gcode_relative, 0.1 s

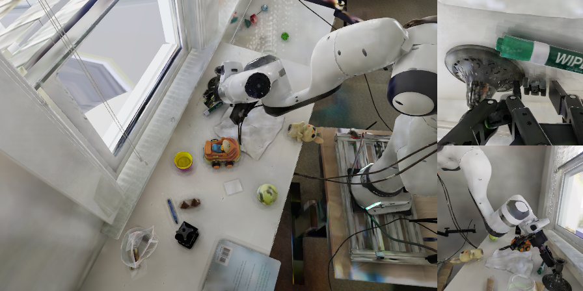R 609 -267 18, 43 -47 -77, 58 80 -16, 38. Camera 533 399 915, 3 -45 -89, -100 -7 0

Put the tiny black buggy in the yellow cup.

G91 G1 X0.0 Y0.0 Z0.0 A0.0 B0.0 C0.0 S0.0
